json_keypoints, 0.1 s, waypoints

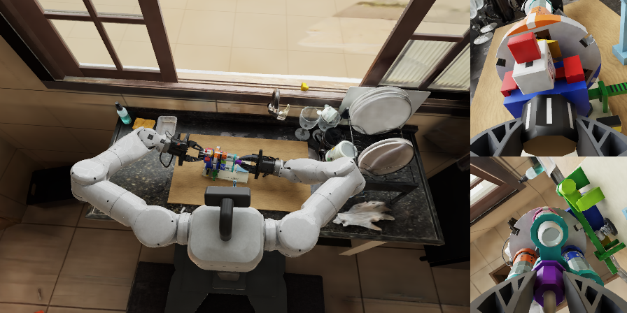R 376 -32 112, 13 99 1, -56 8 -82, 22. L 400 149 115, 2 -86 -51, -96 13 -26, 40. Camera -178 -25 1209, 47 2 -88, 6 -100 1
{"right": {"points": [361.0, -150.6, 110.9, 388.0, -33.3, 129.1, 364.6, -30.0, 94.6]}, "left": {"points": [397.4, 252.5, 175.9, 371.6, 153.2, 106.8, 428.8, 145.4, 122.7]}}

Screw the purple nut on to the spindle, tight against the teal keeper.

{"right": {"points": [360.3, -149.2, 109.9, 390.7, -32.2, 132.7, 359.8, -28.0, 88.9]}, "left": {"points": [398.1, 252.6, 175.8, 390.7, 150.7, 112.1, 409.8, 148.0, 117.3]}}
